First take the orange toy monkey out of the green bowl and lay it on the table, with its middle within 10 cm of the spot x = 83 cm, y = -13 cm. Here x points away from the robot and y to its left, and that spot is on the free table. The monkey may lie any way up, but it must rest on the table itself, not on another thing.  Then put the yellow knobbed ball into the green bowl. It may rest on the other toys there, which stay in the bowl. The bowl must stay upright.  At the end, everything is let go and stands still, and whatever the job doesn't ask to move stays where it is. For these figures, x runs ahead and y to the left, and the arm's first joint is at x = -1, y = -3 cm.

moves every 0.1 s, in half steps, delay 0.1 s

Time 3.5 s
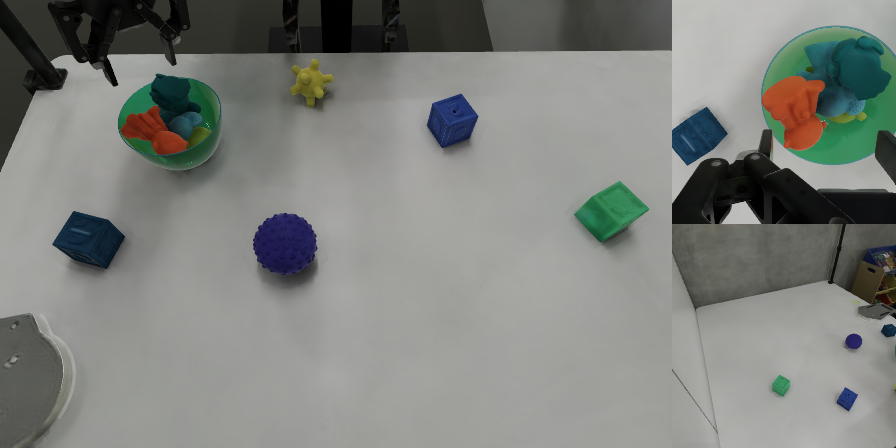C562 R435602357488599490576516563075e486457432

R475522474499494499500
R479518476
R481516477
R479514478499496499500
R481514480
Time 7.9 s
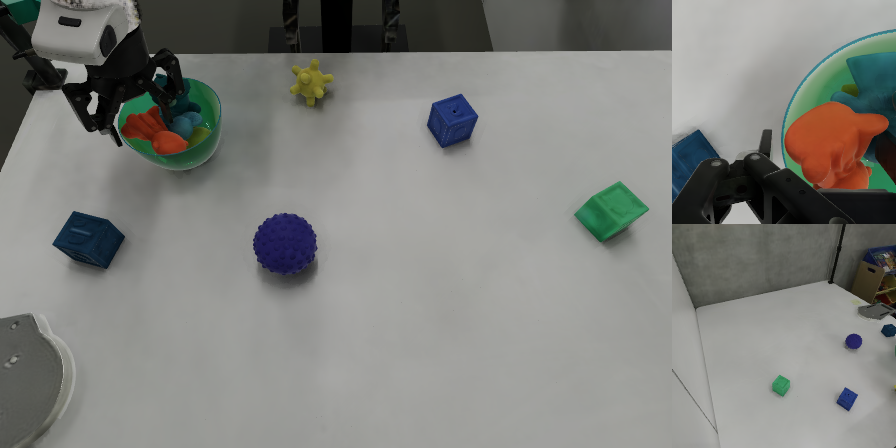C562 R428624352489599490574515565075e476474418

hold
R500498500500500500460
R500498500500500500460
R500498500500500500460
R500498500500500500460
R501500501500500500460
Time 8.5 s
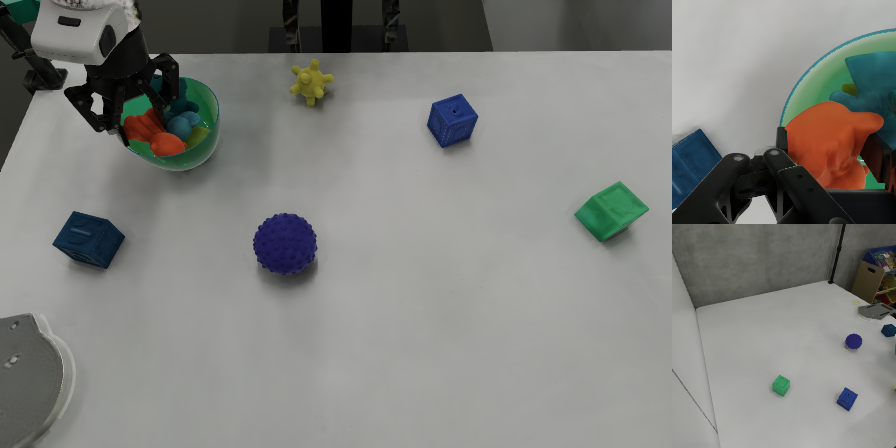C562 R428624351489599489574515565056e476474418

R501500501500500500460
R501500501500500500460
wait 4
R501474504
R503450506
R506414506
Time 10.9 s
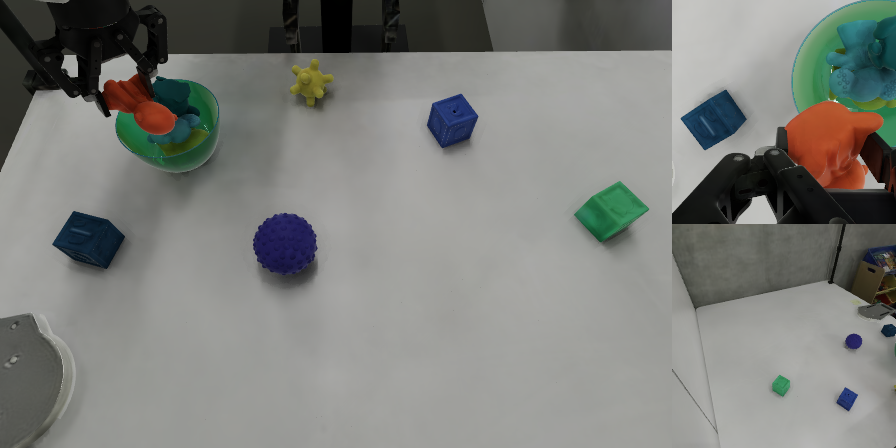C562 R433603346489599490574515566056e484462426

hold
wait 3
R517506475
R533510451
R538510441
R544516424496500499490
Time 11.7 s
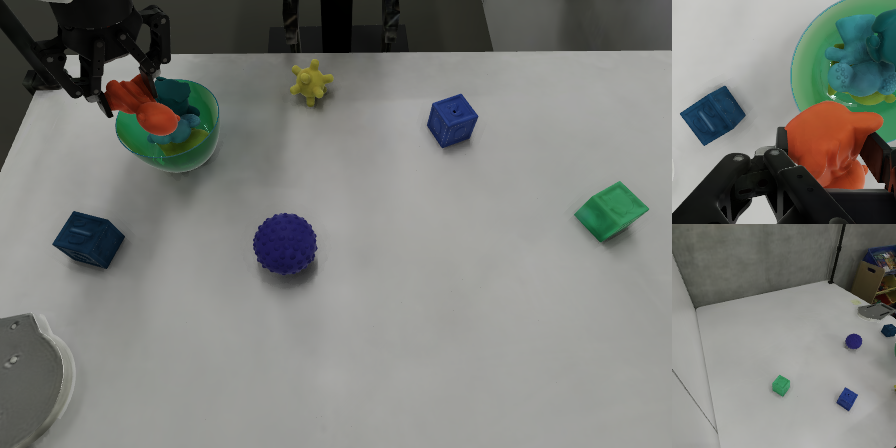C562 R435602344489599490574515566056e484462426

R544524413494500497490
R545532406493500496490
R532530421494500497490
R535532419494502497490
R538532413494502497490
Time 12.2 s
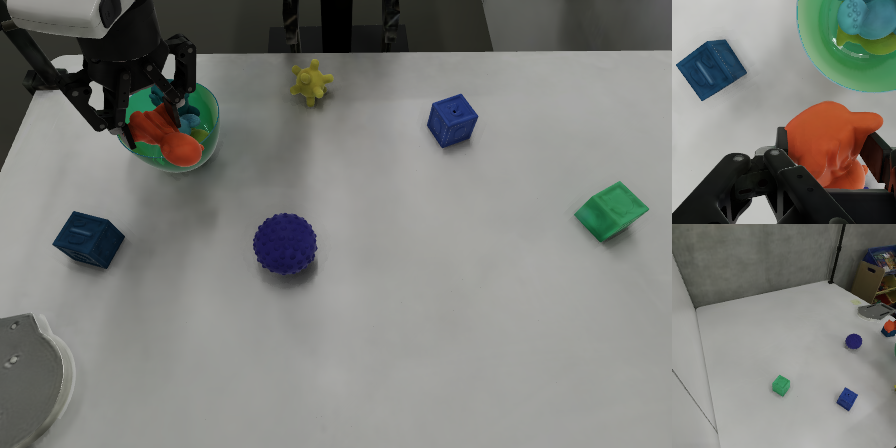C562 R444603333489599488573516566056e487465422

R547532405493502496490
R539530417496502496490
R541532416496502496490
R542534412494502494490
R548534403494502494490
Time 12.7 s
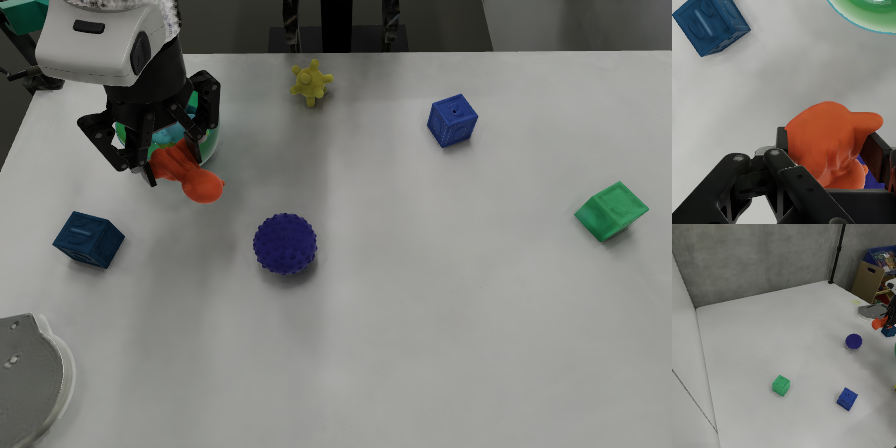C562 R451605321490598485573518566056e489471416

R539532417494502494490
R542534414494502494490
R545534412494502494490
R551536403494502494490
R542534417494502494490
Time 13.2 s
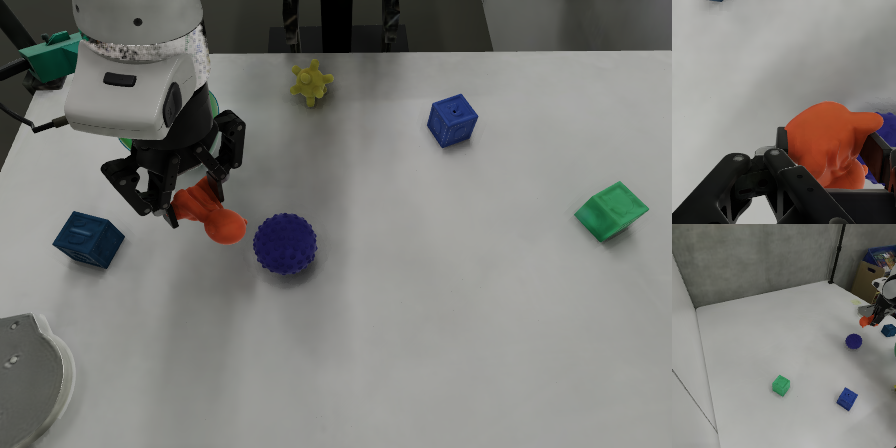C562 R459608309491598482573518565055e491477411

R544536413494502494490
R545538412494502494490
R551538403493502493490
R542536417494502494490
R542546417493502493490
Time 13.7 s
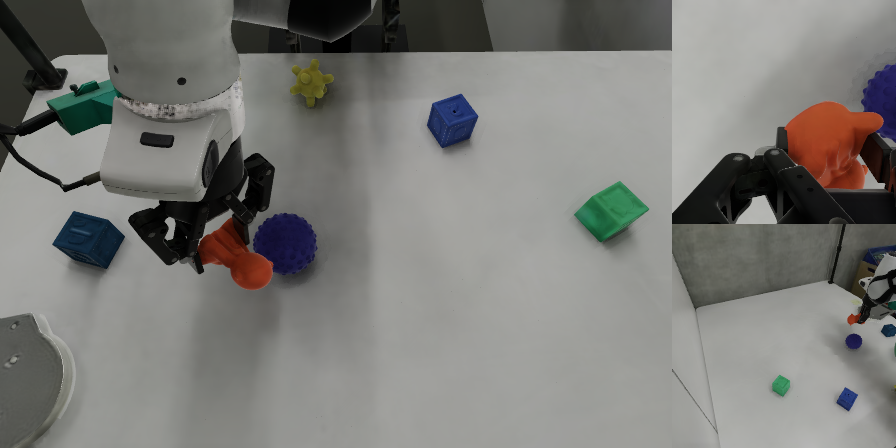C562 R467610296492598480573520565055e494485406

R544558416493502493490
R547568410492502491490
R538562424493502493490
R532576435493502493490
R525584445493502493490
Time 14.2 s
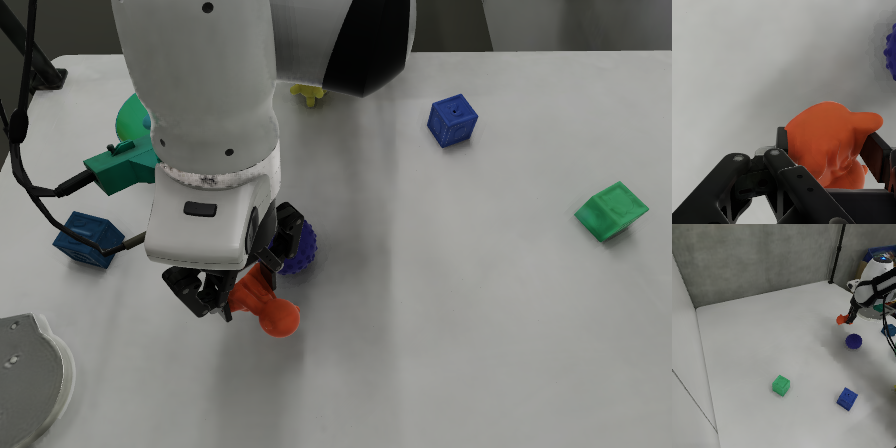C562 R475616285493597477573521565055e495497401

R522588451494502491490
R519580456494502491490
R513572462493502493490
R509562469493502493490
R507554473493502493490
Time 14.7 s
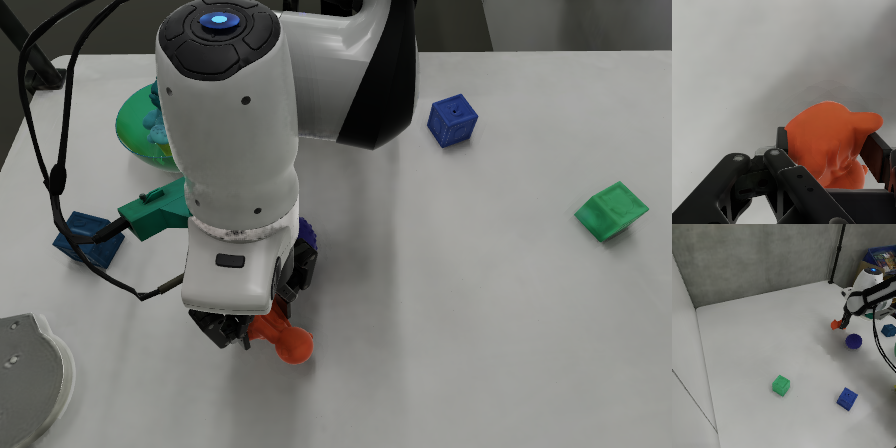C562 R477628281494597476573521565055e496508398

R507548476493502493490
R506542477492504491490
R505538479492504491490
R505536479492504491490
R505536479492502491490
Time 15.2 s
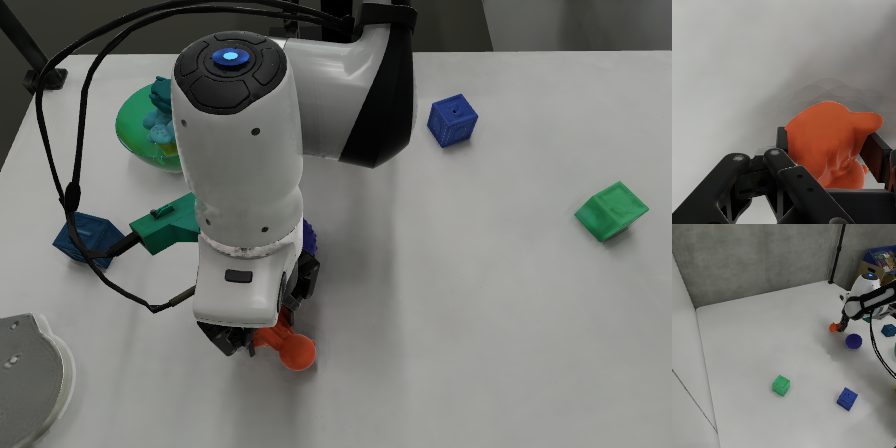C562 R478633280494597476573521565055e496514397

R503538480492502491490
R503534480492502491490
R502530482493502493533
R502524482493502493533
R503520483493502493533
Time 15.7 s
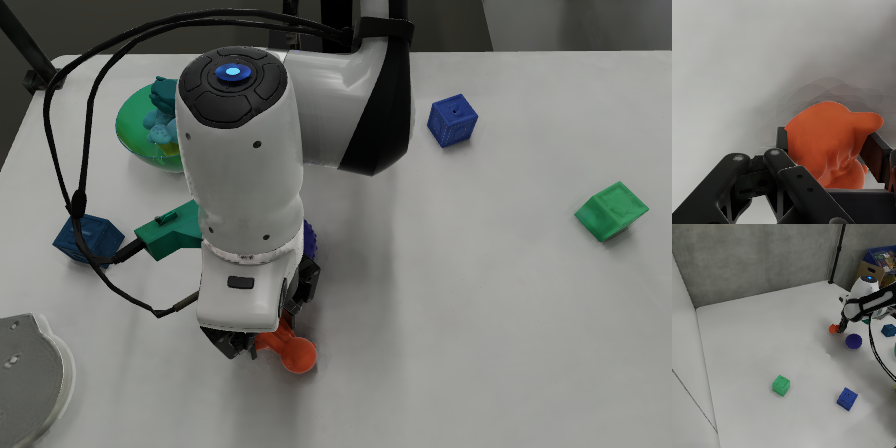C562 R478635280494597476573520565060e495516397

R503520483493502493524
R503520486493502493515
R502520487494502494506
R502516490496500496500
R503510494
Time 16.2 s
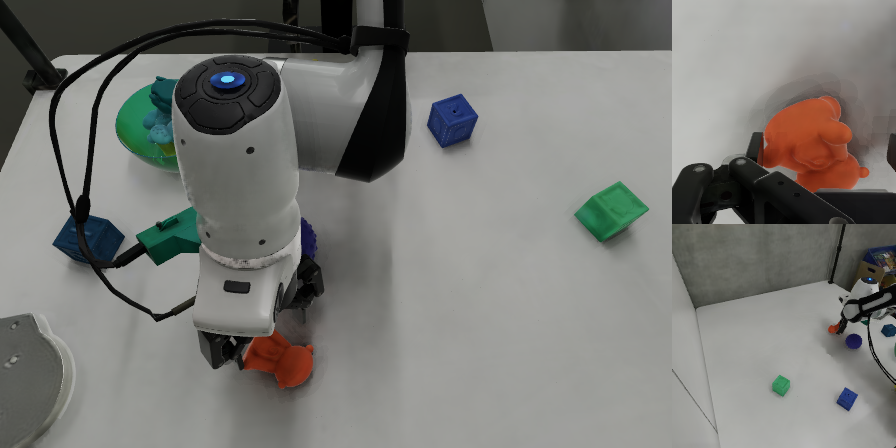C562 R478637278496596474575520563088e495519397

R504502496
R504498499
R503496500
R501496501
R500496503
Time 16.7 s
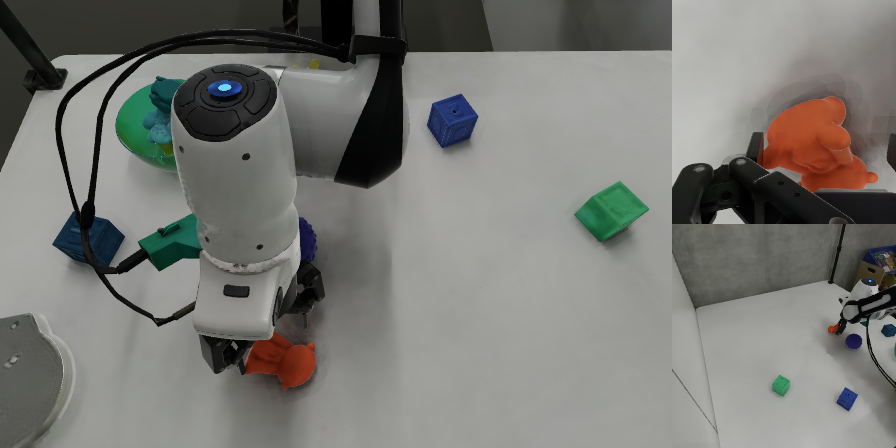C562 R478638277497596473575520564088e494521397

R499498504
R499498504
R499498504
R499498504
R499498504
R499498504
R499498504
R499498504
R500498503
R500498503
R500498503
R500498503
R500498503
R500464508
R500432514
R502396534
R505372554
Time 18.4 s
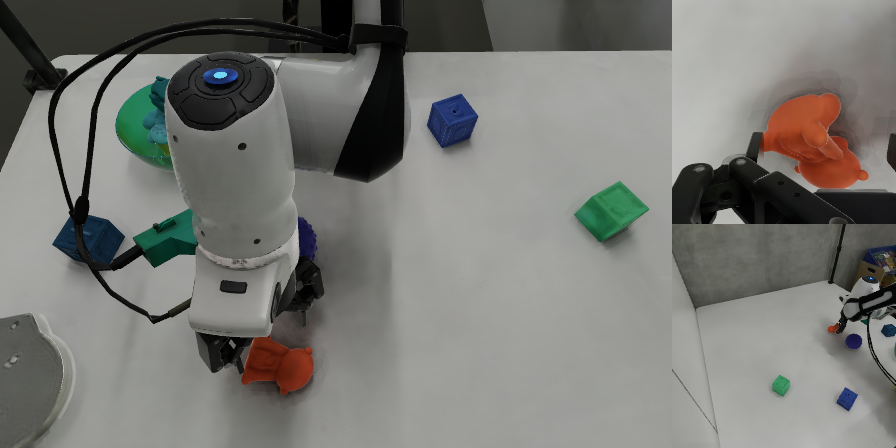C562 R478634277497596473574520564088e494516398

R507396582506500500500
R511428606508500500500
R514458620510498499500
R513482596507498499500
R514490595506498500500
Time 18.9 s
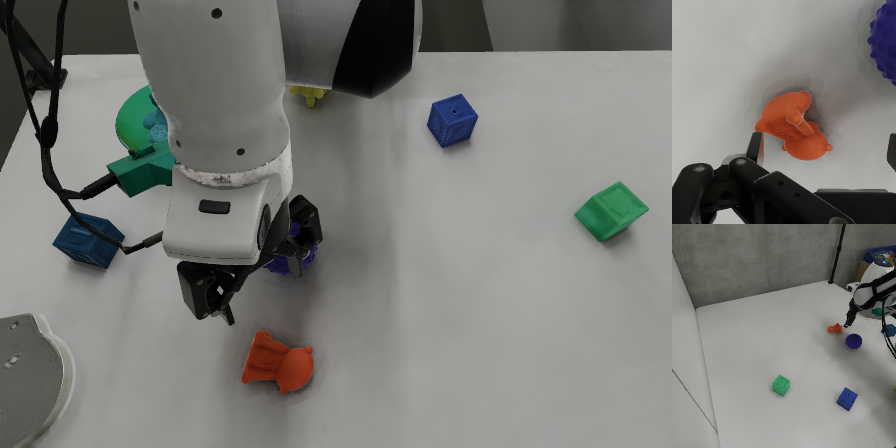C562 R478618289498597476575517564088e495494402

R513492594506498500500
R514492601
R513490577
R513488579503498500500
R513486582
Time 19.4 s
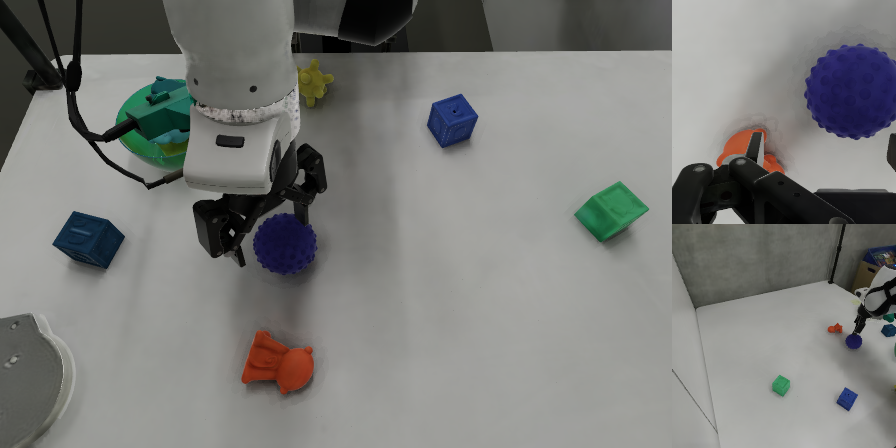C562 R479618306498598481575514565088e495482407

R513486591503498500500
R512488569
R512486572503496500500
R510486577503496500500
R511486586503496500500
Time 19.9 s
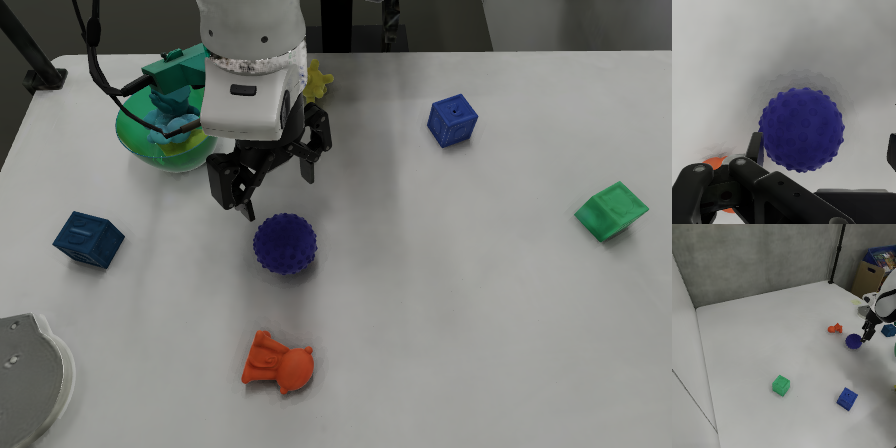C562 R481618321498599485575511565088e496474412

R509486567
R507484568500498500500
R507484571501498499500
R507484582501496499500
R506484561
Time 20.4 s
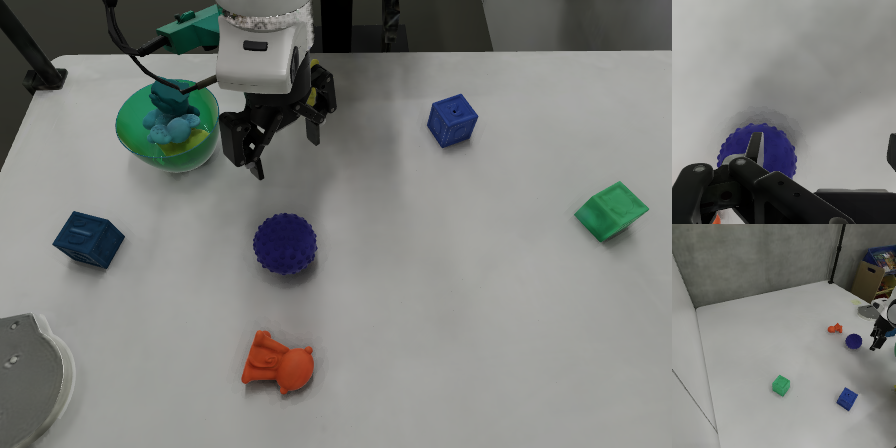C562 R482618335499599489575508566088e496468417

R506484564500496500500
R506484569500498500500
R507484579503498500500
R506484558
R506482561
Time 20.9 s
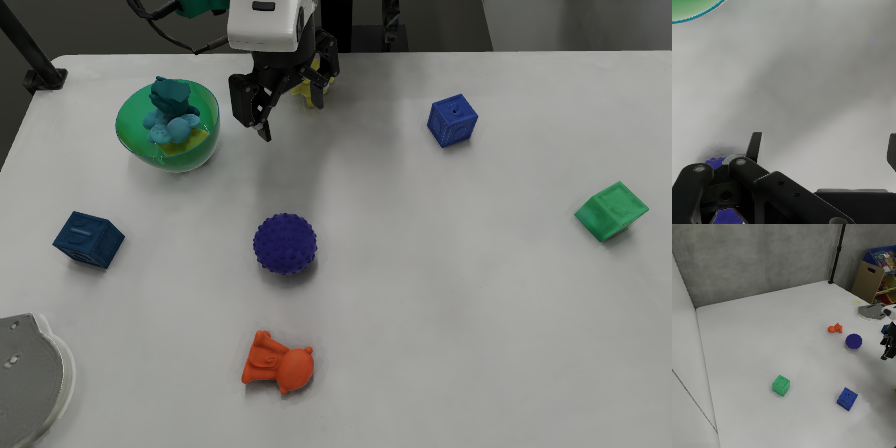C562 R483617351500600493575505566088e496463423

R506482564500496500500
R504484576
R503484555
R503484558500496500500
R505484562503496500500
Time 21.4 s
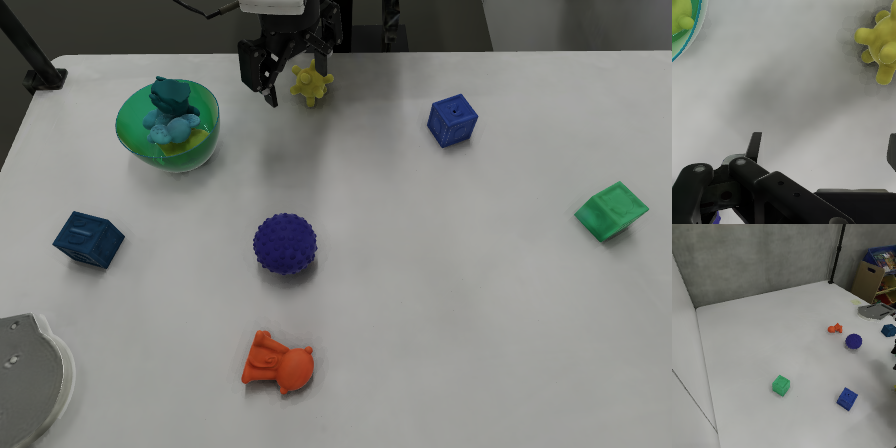C562 R484617367500600496575502567088e496458429

R506484567
R505484551501496501500
R502486542
R500490531
R497494525497498500500
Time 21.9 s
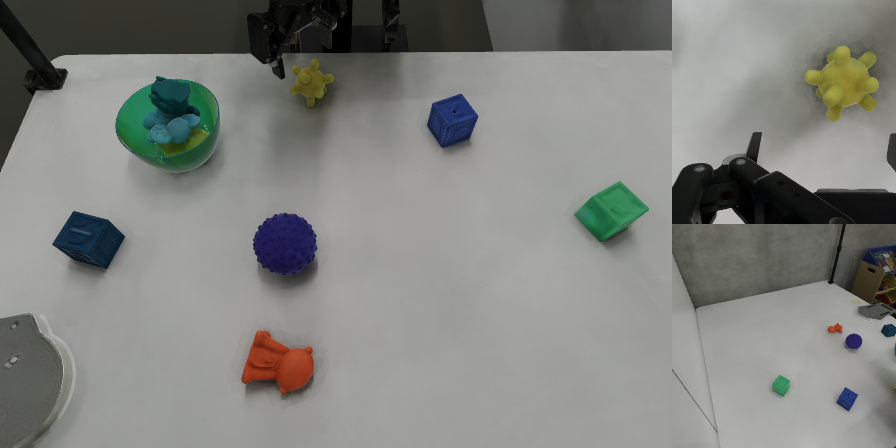C562 R486617379501600501574499567088e496454433

R495496521
R496494513
R496494504
R500492500
R500492497
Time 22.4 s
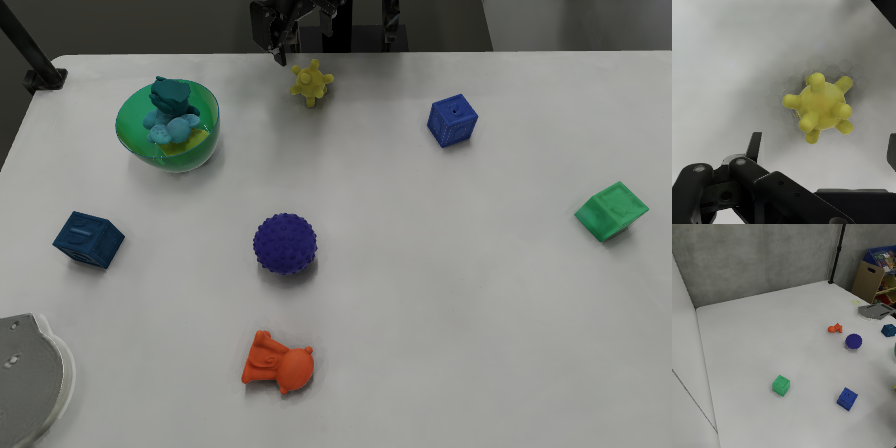C562 R486618386501600502574498567088e495453434

R500492497496498501500
R499492496
R497492489
R496490484496498501500
R496490479493498501500
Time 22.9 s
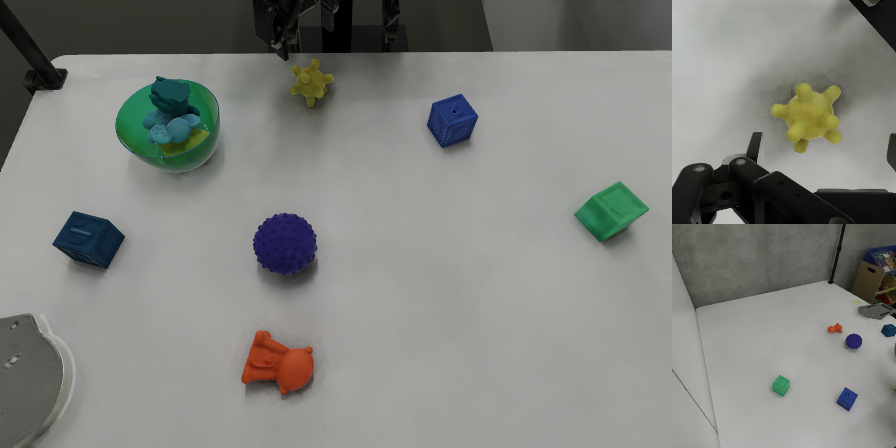C562 R487618389501600503574497567088e495453435

R495490477493498501500
R495490477493498501500
R496490479
R496492482
R497494486
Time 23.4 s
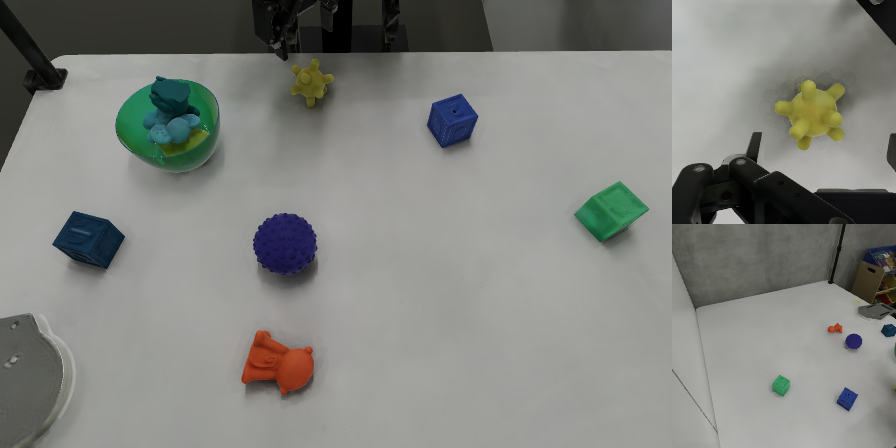C562 R486617388501600501573499568088e495453435

R500498492
R503500494
R504502496
R503502497
R501502496
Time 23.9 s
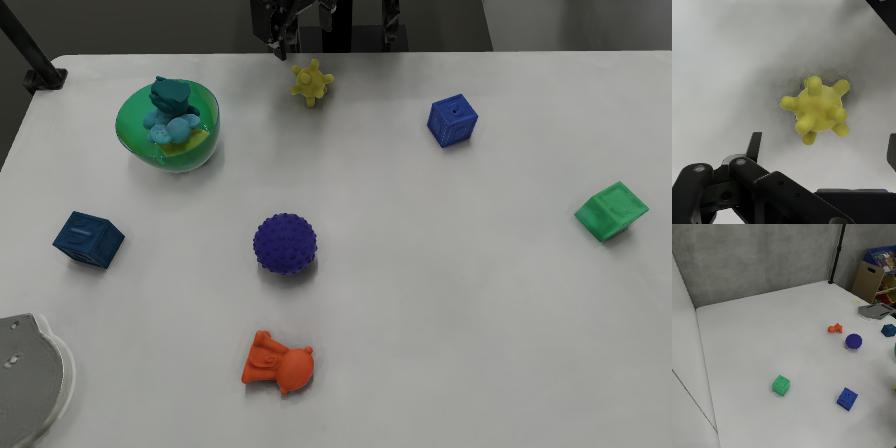C562 R486617387500600500573500568088e495452436

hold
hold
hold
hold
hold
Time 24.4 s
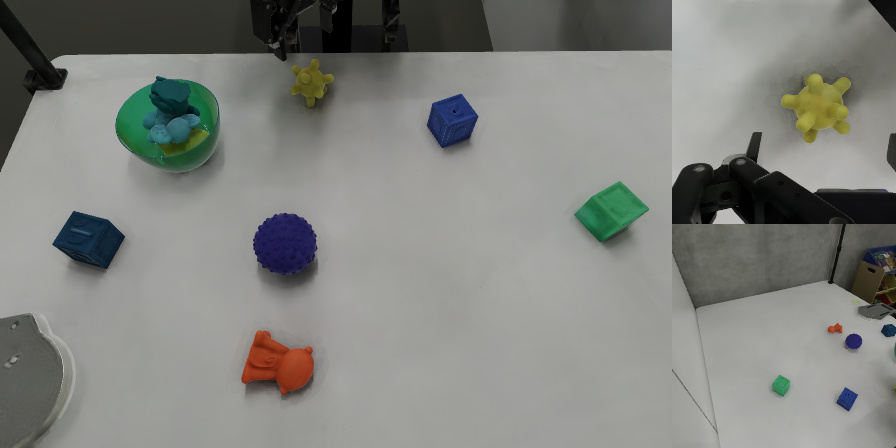C562 R486616387500600499573500568088e495453435

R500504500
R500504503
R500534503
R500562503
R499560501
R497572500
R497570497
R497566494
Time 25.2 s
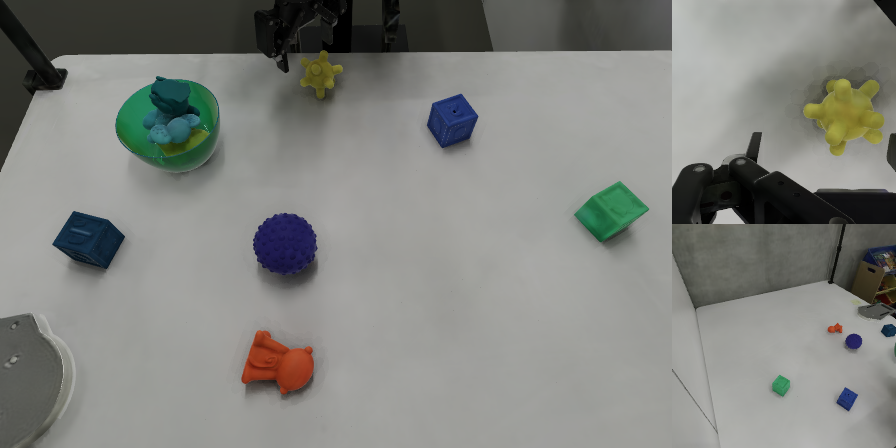C562 R486624388500600500573500568088e494457429

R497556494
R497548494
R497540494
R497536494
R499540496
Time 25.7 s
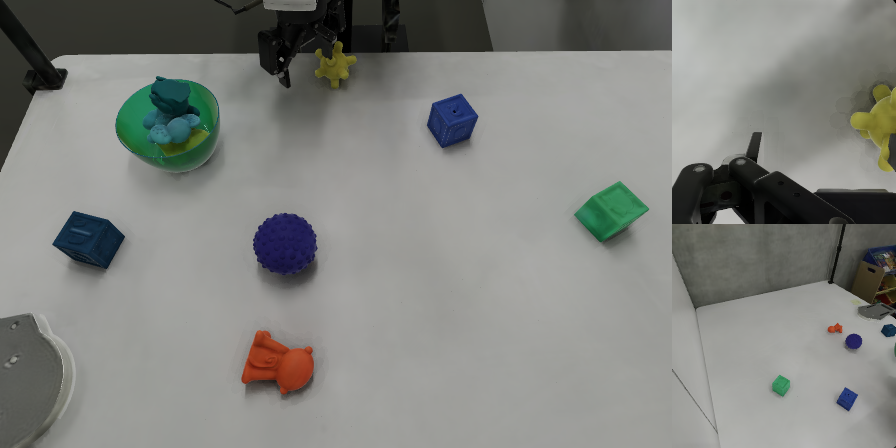C562 R486630387501600500573500568088e492463422

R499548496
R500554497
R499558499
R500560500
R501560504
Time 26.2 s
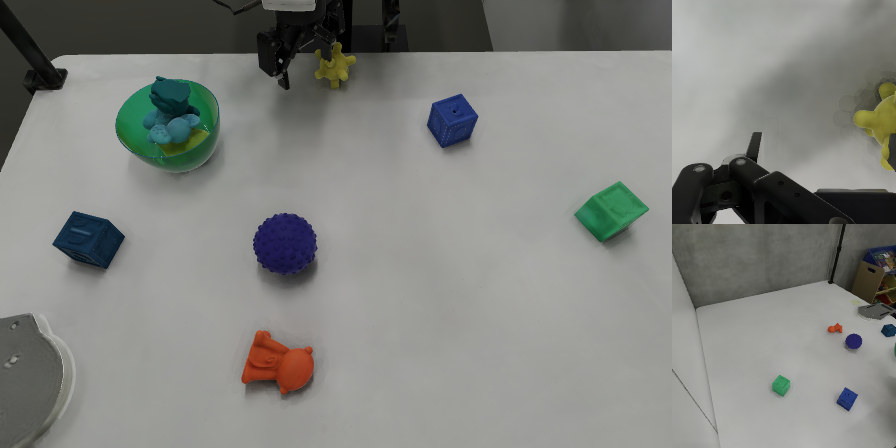C562 R485631386500600499573501568088e492464422

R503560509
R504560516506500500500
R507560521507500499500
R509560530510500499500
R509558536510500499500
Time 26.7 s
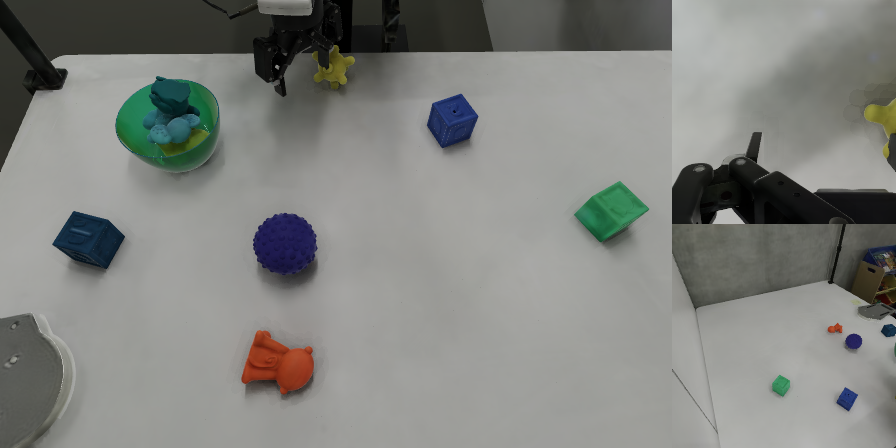C562 R484631382500600496574503568088e492465421

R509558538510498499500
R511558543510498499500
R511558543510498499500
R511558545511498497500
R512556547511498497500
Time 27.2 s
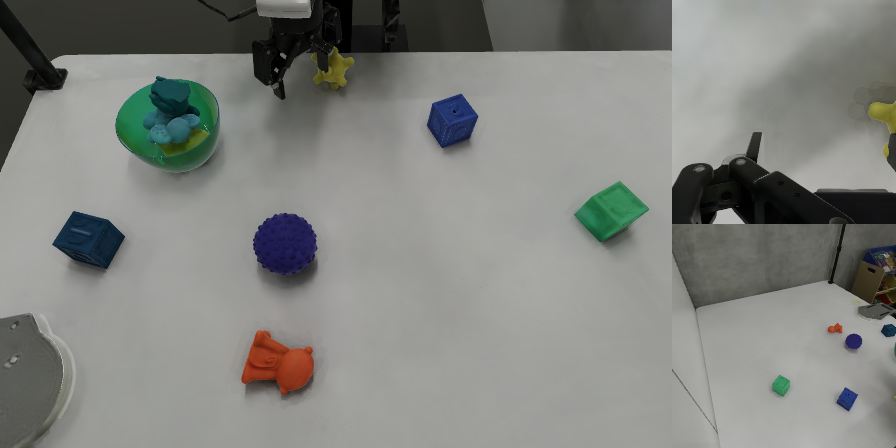C562 R484631381500600495574504567088e492465421

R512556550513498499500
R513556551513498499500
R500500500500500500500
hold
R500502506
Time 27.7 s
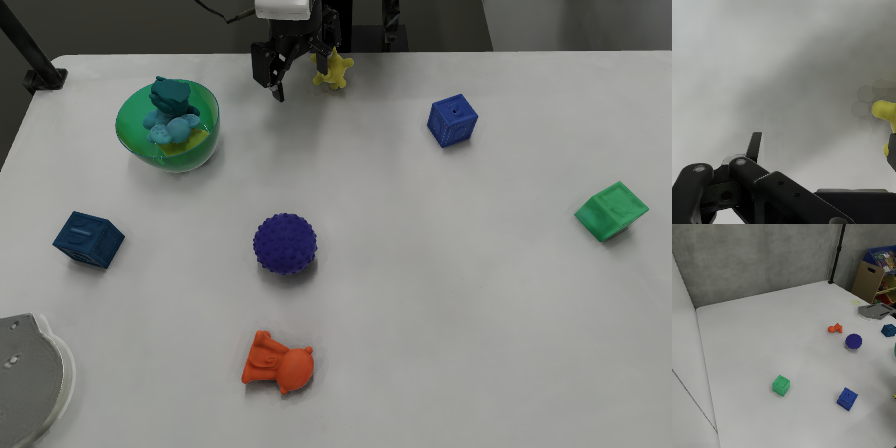C562 R484631379499600494574504567088e491465421

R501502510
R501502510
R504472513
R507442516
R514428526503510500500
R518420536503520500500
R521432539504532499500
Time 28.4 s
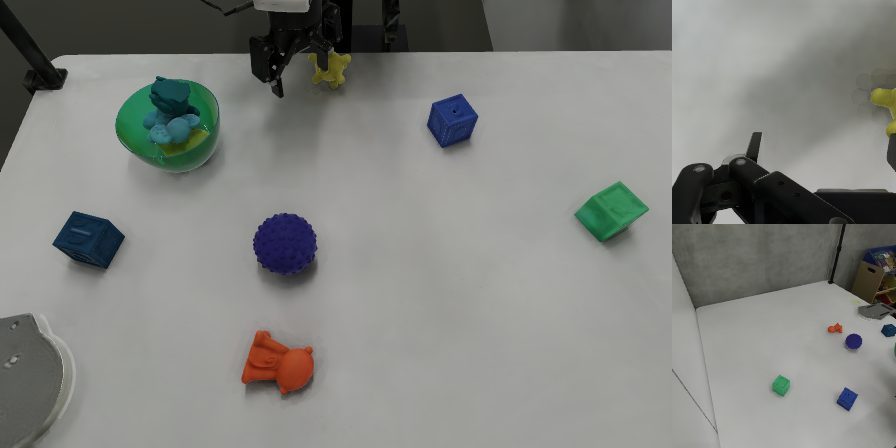C562 R484626379500600494576504565088e493462424

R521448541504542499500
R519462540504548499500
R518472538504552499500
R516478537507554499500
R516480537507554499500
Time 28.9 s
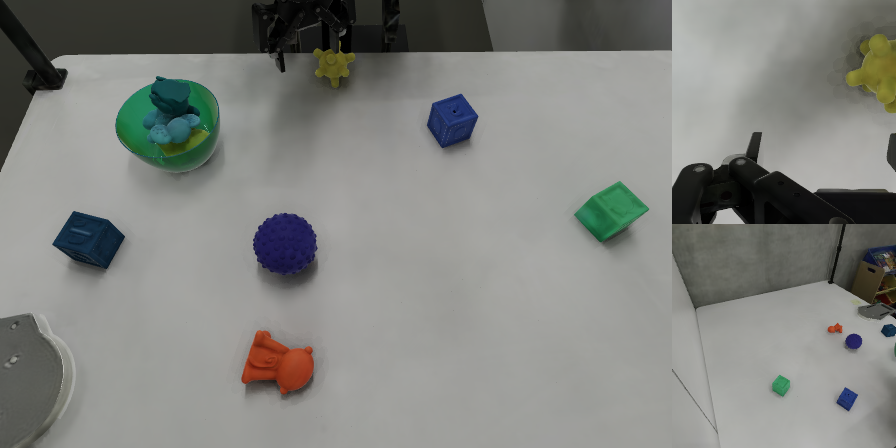C562 R488621383500600495590502543088e496456430

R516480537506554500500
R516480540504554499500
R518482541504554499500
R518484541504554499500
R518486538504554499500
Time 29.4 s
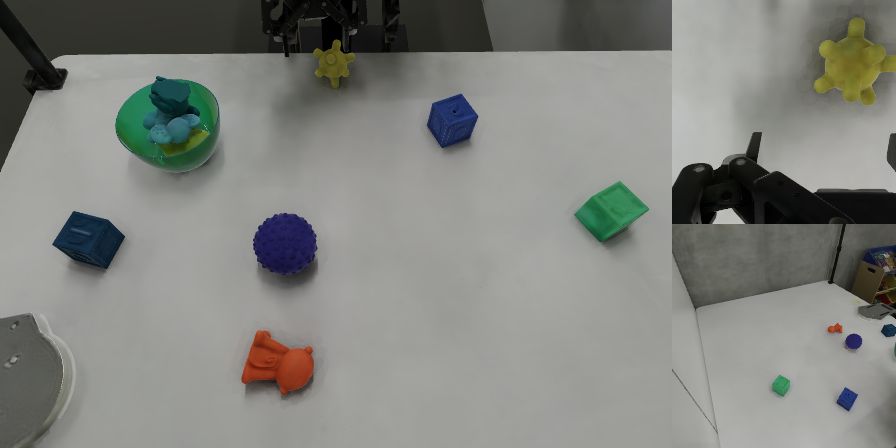C562 R491620388499600498599501511088e500455431

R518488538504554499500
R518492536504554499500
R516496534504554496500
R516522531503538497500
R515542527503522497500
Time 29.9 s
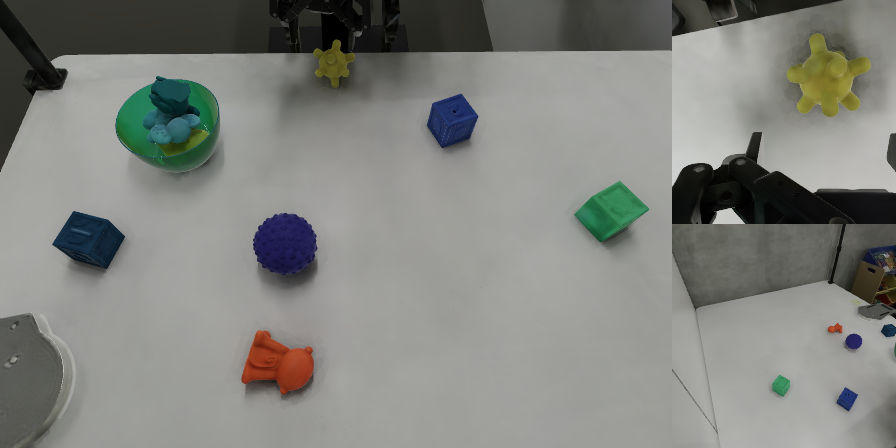C562 R493621392500600500598500478088e502455431

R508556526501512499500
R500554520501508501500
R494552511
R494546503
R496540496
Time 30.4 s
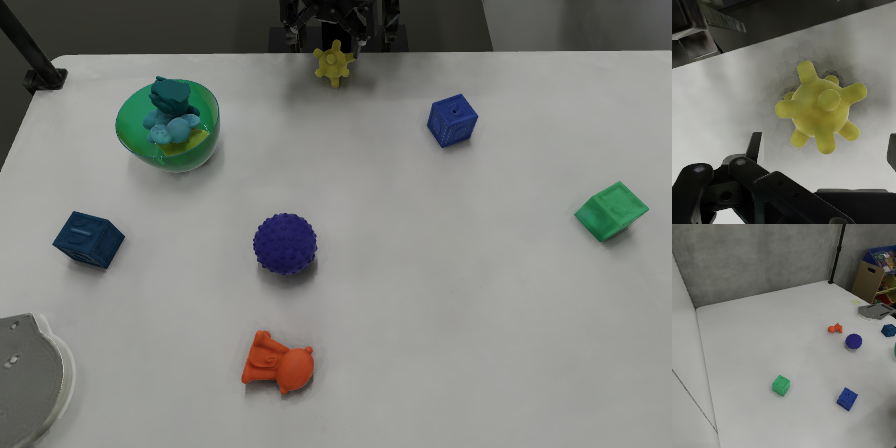C562 R496628396501600501596499472088e499460425

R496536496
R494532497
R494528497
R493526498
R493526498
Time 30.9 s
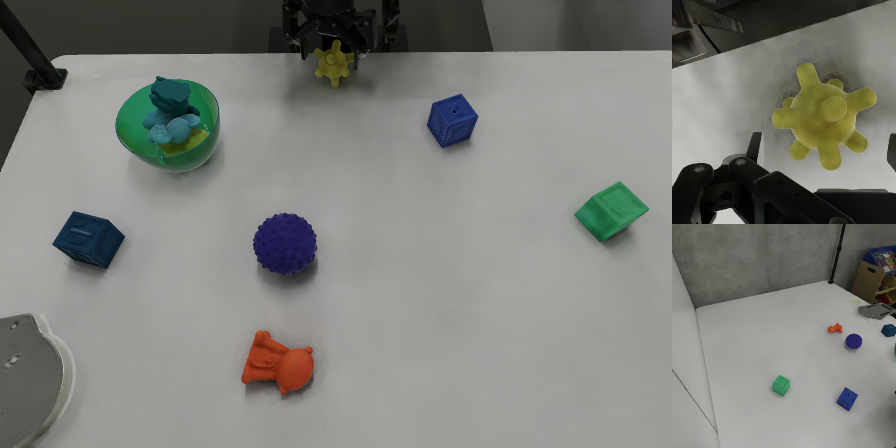C562 R496634396501600502596499471088e497466419

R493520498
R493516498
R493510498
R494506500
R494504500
